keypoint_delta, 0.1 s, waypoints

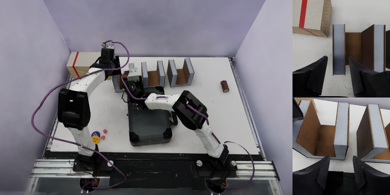R -92 832 634, -13 28 95, 99 -2 14, 50. L -208 786 692, -5 65 76, 99 -4 10, 49. Camera 949, -2 84 54, 100 2 0

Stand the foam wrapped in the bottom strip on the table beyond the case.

R509455464492493501501496503 L502477468503500501494498500
